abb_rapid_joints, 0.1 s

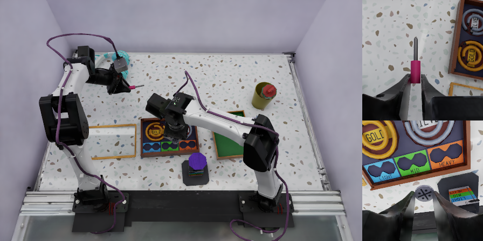R joints 59 114 102 -70 16 68, 218 31 120, 29 -4 -96, -17 -99 -1, 29. L joints 7 114 93 -55 58 72, 429 227 145, 23 -83 -51, -96 -27 2, 14. Camera -170 24 964, 48 -1 -88, 0 -100 1
T_ROB_R: MoveAbsJ [58.9,114.3,101.7,-69.9,15.8,67.7], vmax, fine, tool0;
T_ROB_R: g_MoveTo 28.8;
T_ROB_L: MoveAbsJ [6.6,113.9,93.3,-54.6,58.2,71.9], vmax, fine, tool0;
T_ROB_L: g_MoveTo 13.7;

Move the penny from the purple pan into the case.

T_ROB_R: MoveAbsJ [58.1,118.1,97.2,-61.4,15.3,66.7], vmax, fine, tool0;
T_ROB_R: g_MoveTo 0.0;
T_ROB_L: g_MoveTo 0.0;
